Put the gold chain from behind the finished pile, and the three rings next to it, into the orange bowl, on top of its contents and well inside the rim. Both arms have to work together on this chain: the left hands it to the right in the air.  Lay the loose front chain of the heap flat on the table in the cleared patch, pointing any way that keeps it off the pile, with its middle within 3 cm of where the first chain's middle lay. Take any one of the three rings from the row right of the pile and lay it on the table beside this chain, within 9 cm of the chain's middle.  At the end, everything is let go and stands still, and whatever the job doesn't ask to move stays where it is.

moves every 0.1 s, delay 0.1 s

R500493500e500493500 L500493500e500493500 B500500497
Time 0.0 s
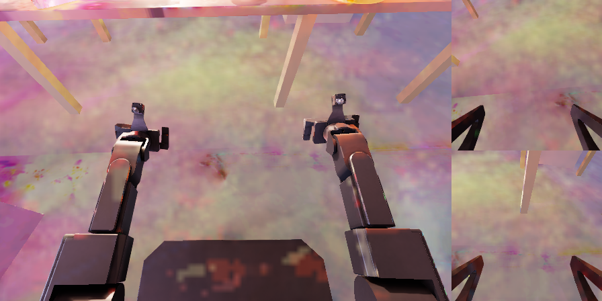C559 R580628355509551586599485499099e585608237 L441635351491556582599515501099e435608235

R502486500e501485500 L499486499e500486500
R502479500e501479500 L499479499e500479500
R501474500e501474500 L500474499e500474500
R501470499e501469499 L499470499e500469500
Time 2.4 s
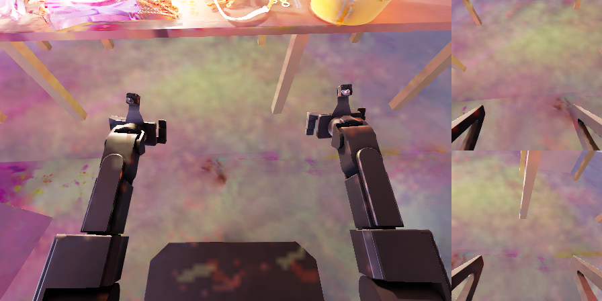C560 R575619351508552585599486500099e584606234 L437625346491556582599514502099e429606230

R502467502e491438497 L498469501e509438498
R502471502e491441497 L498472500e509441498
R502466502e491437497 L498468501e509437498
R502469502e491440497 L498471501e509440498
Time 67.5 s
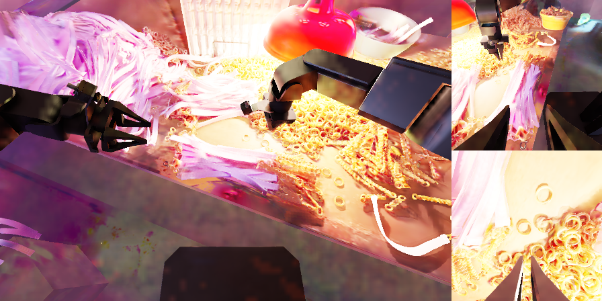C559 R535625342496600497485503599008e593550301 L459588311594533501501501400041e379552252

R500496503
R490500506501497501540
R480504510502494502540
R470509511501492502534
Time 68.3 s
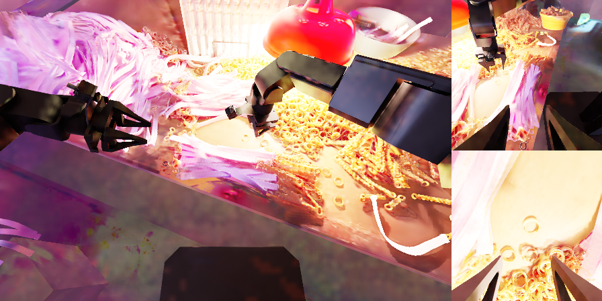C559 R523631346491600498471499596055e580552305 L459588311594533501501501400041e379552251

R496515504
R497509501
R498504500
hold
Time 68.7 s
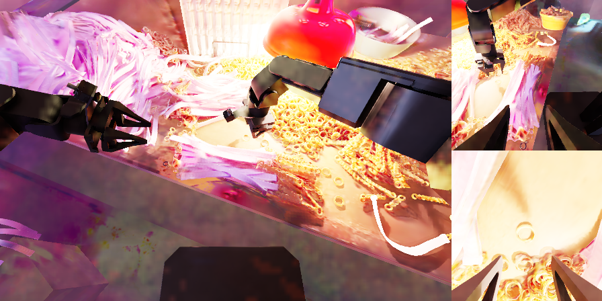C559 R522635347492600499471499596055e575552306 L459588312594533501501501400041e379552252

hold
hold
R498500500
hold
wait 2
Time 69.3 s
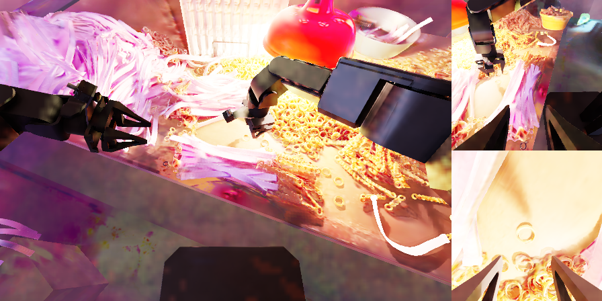C559 R522635347492600499470499596055e575552306 L459588312594533501501501400041e379552252

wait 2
R494501498499499500500
R488503495499498500500
R486507494
R490509495499499501500
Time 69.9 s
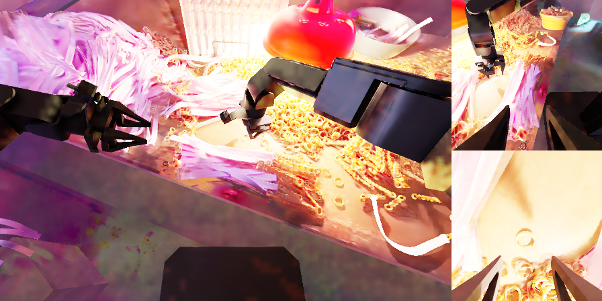C559 R519636346492600498469499595055e573553306 L459588312594533501501501400041e379552252

R498513497
R503514497
R503513496
R501508497
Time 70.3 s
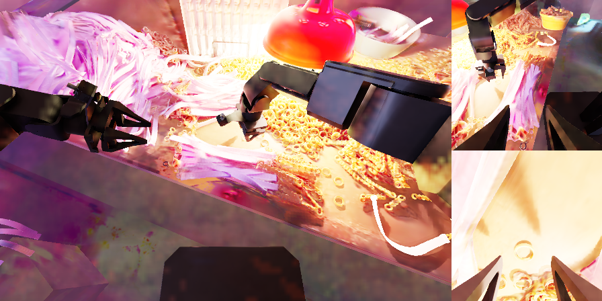C559 R517639346491600498469499595055e570553306 L459588312594533501501501400041e379552252

R501508497
R500509497
R501511497
R501510497
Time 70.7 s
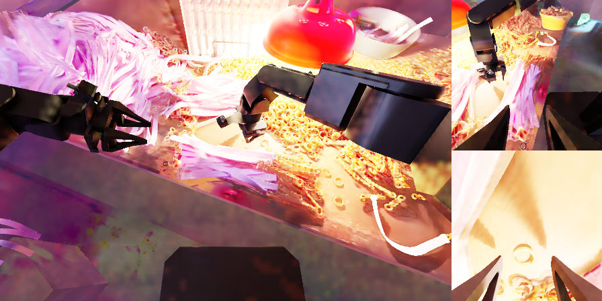C559 R517641346491600498469499595055e568554306 L459588312594533501501501400041e379552252

R501506497
R502504497
R501503497
R501503497
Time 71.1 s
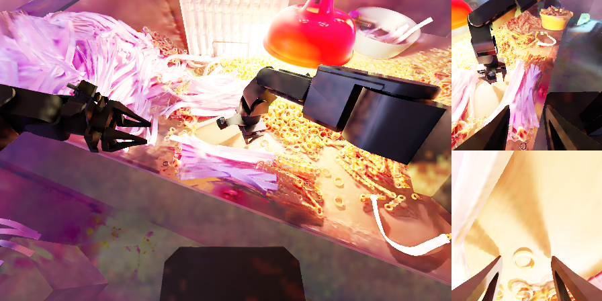C559 R517642346491600497469500595055e567554306 L459588312594533501501501400041e379552252

R501503497
R501503497
R501502498
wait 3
R501500500500499500460
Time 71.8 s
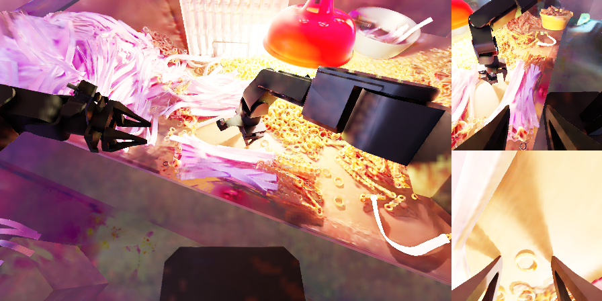C559 R517643345491600497469500595055e567555306 L459588312594533501501501400041e379552252

R501500500500500500460
R500500500500500500468
R501500500500500500484
R500499500499500500484
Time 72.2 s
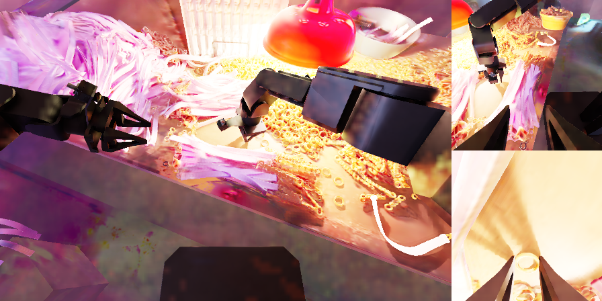C559 R517643346492600497469500595026e567555306 L459588312594533501501501400041e379552252

R500500500500500500484
R503490508
R505480514
R508462512
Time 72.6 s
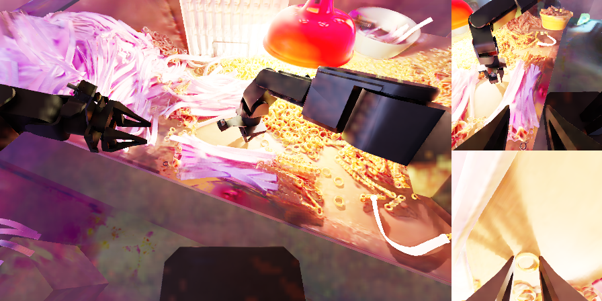C559 R518643345492600496468501595026e568554306 L459588312594533501501501400041e379552251

R509445511
R526450500503503501490
R541460489503505500490
R556471481502506499490
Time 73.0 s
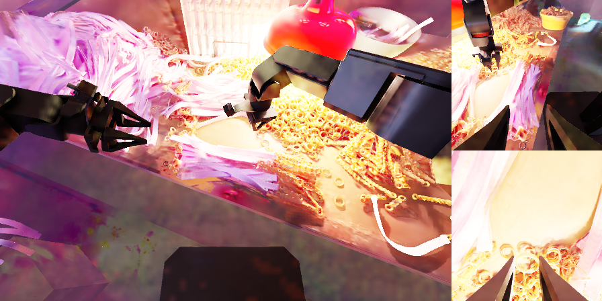C559 R526627346495600497473502596026e580550305 L459588311594533501501501400041e379552252

R560479474501506498490
R559483471501506498490e563497466
R557481472502506499490e559491464
R557480473502507499490
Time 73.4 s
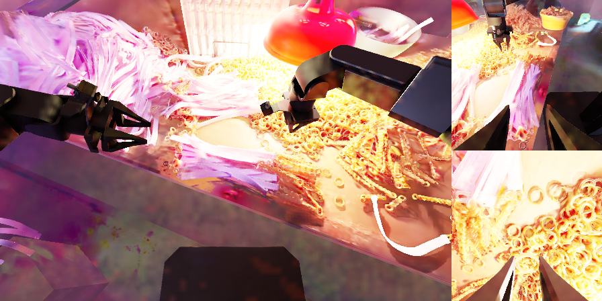C559 R549620339500600498482502598026e603548296 L459588312594533501501501400041e379552252

R561479474502507497490
R561480473501507498490
R560480473501507498490
R561480473501508497490
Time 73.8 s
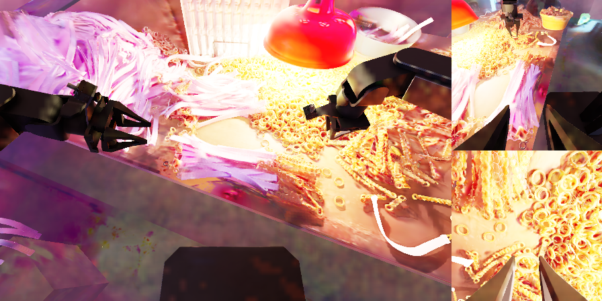C559 R573614329503600499494501600026e624541282 L459588311594533501501501400041e379552251

R561480472502508497490
R561482471502509497490
R561482470501509497490e527470454
R561484470501509497490e522471455
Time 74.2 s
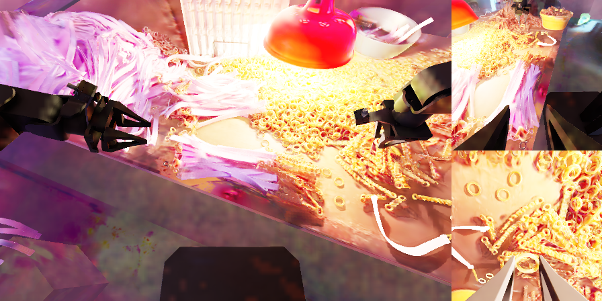C559 R602607317507600499509500600026e639531262 L459588311594533501501501400041e379552251

R562484469501509495490
R562484468502509495490
R560486466502509496490
R559487464501508497490
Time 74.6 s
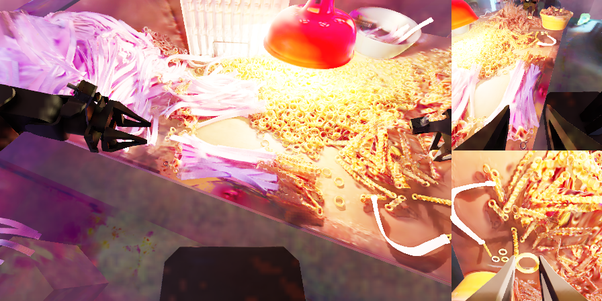C559 R626602305513599499522498598026e646520246 L459588311594533501501501400041e379552251

R560487463501508496490
R561489462501509496490
R563489460500509496490
R562491456500510496490
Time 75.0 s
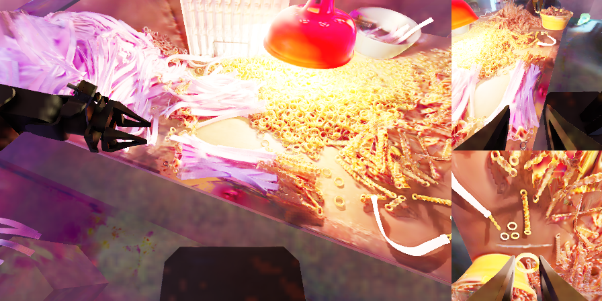C559 R649599291516599499530496595026e649510231 L459588311594533501501501400041e379552251

R560493455500510495490
R558497448499510495490
R556498448499510495490
R557497446499511495490
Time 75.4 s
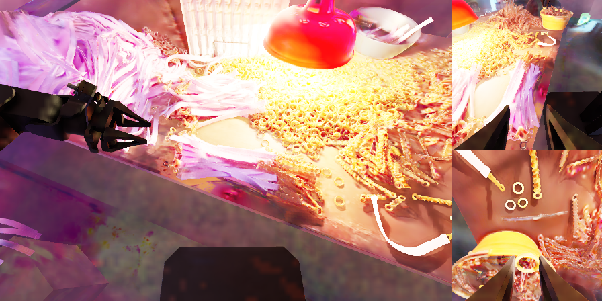C559 R671597275520598499541493591026e648501222 L459588311594533501501501400041e379552251

R557497447499511495490
R555497449499510495490e497486501
R552498452499510495490e498490506
R545502458497508495490
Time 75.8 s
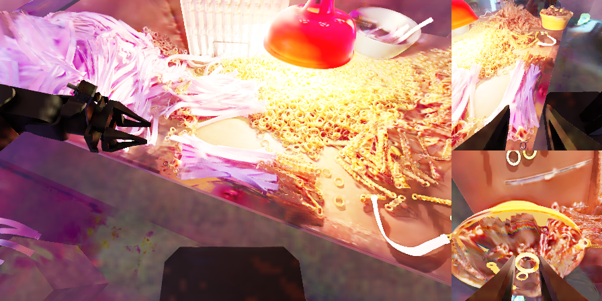C559 R691598256523597496552491585026e647496219 L459588311594533501501501400041e379552251

R539505472500506496490
R529516479499503498490
R523525484
R512525493
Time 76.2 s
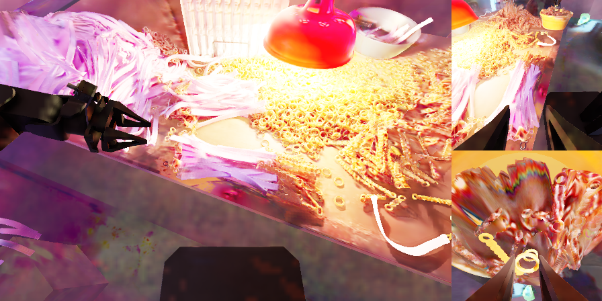C559 R705601246527596495557488581026e647498223 L460588311594533501501501400041e379552251

R507519494
R504508497
R502503498
R499502501
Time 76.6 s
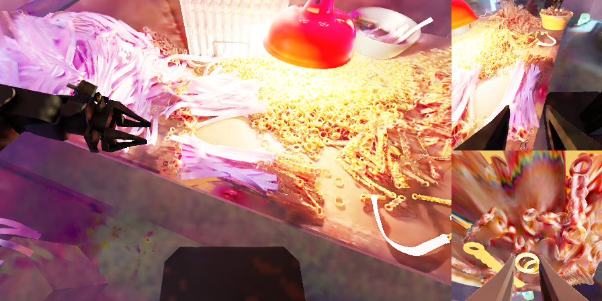C559 R708607244528596494557489582026e648503227 L459588311594533501501501400041e379552251

R499502502
R499502502
R499502502
R499502502
hold
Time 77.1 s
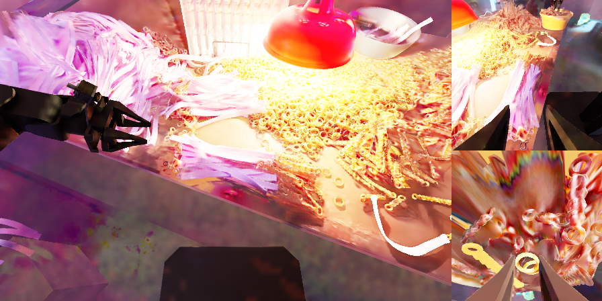C559 R708607244528596494557489582026e648504228 L459588311594533501501501400041e379552251

hold
hold
R500500500500500500514
R499500500500500500514
R499500500500500500512
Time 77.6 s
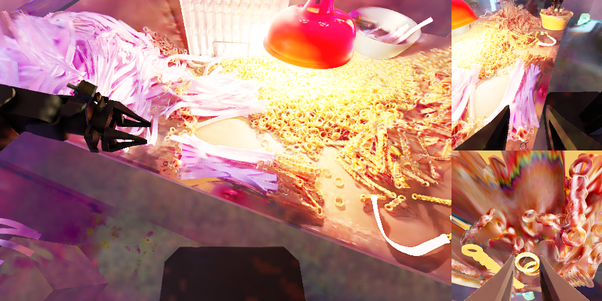C559 R708607244528596494557489581032e648504228 L459588311594533501501501400041e379552251

hold
hold
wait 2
R496485503
R492471505
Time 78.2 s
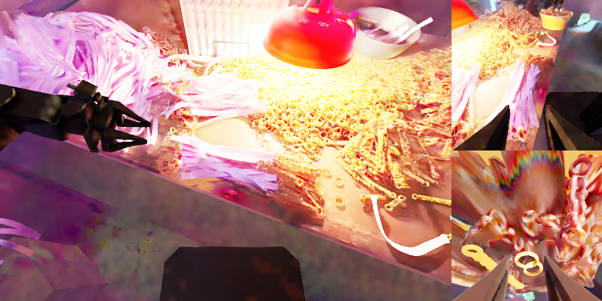C559 R707607244527596493557490581039e648503227 L459588311594533501501501400041e379552251

R477465522503501501500
R468465533505503501500
R450483550507503504500
R443496556506503505500
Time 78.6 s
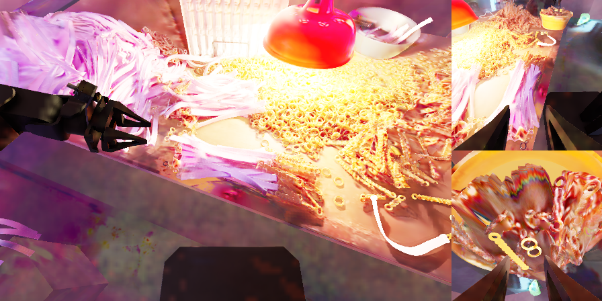C559 R701597247528596490561491578039e647496221 L459588311594533501501501400041e379552251

R439502557505503506500
R439503559505503505500
R440503558505503504500
R439502557505502505500
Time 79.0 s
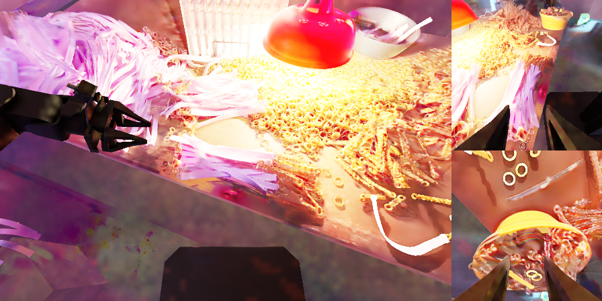C559 R677596268522597491571490570039e647498221 L459588311594533501501501400041e379552251

R437503554505502505500
R437503553506503505500
R434504549505503505500
R433504548505503505500
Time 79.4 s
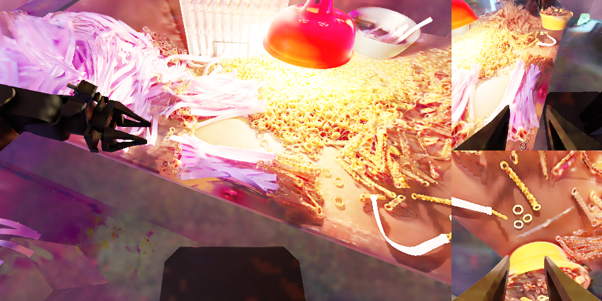C559 R655599286517598494577490563039e649506227 L459588311594533501501501400041e379552251

R430505546505502506509
R430505544505502505509
R429506541505503505505
R427506539505503506500
